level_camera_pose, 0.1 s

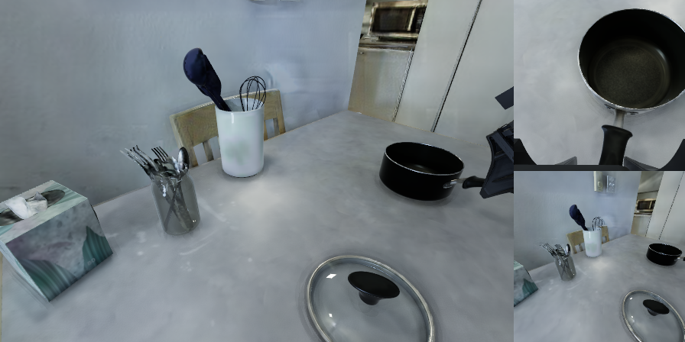R 438 286 388, -42 79 45, 79 8 61, 53. Camera 373, -1 52 85, 100 2 0
R609571347458579545579508561053

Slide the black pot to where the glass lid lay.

R605569343457578546588524541053
